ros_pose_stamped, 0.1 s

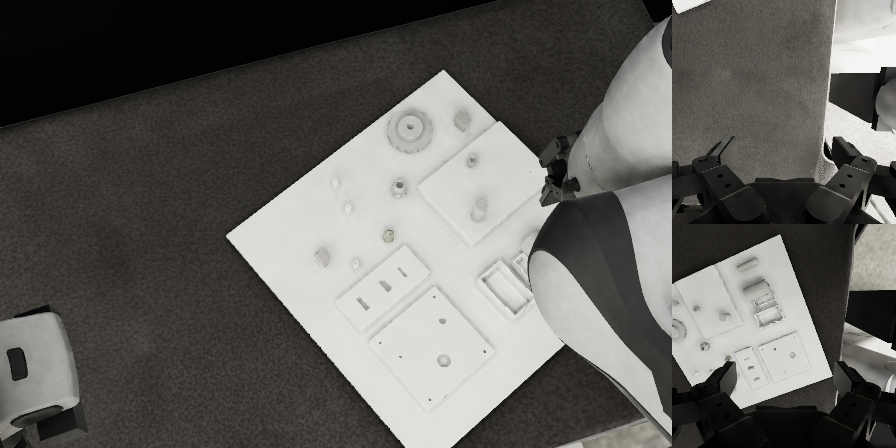R 348 -244 302, 1 0 -100, -100 -1 -1, 85. L 322 256 310, -3 -2 -100, -100 -3 3, 85. Camera 163 41 1033, 34 -11 -93, -30 -95 0
right_pose: {position: {x: 0.3480, y: -0.2441, z: 0.3023}, orientation: {x: -0.710, y: 0.704, z: -0.003, w: 0.003}}
right_gripper: {position: 0.0849}
left_pose: {position: {x: 0.3218, y: 0.2557, z: 0.3099}, orientation: {x: 0.719, y: -0.695, z: -0.003, w: 0.019}}
left_gripper: {position: 0.0849}

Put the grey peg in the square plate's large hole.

right_pose: {position: {x: 0.4113, y: -0.2491, z: 0.2494}, orientation: {x: -0.745, y: 0.667, z: 0.003, w: -0.003}}
